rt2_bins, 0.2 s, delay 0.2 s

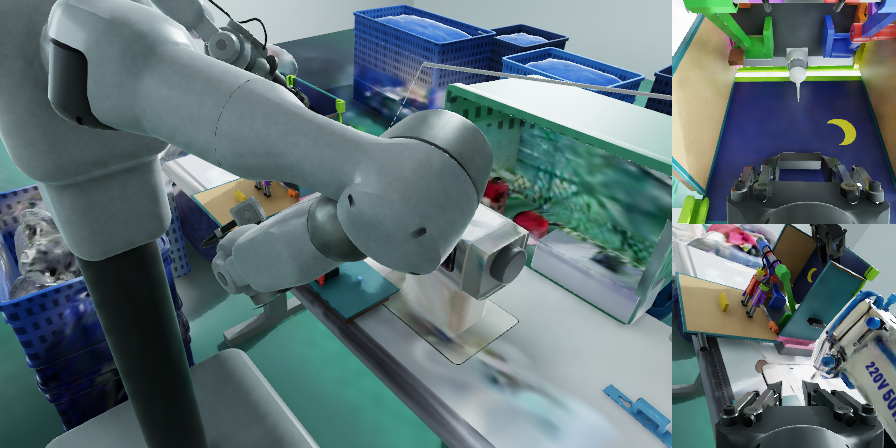R 302 -71 144, 63 65 -43, 76 -39 51, 24. L 554 233 208, 72 0 -70, 1 100 1, 46. Camera -124 -763 711, 50 65 -58, 80 -61 0

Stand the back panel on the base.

0 128 128 128 128 128 128 187 128 128 125 128 128 128 144
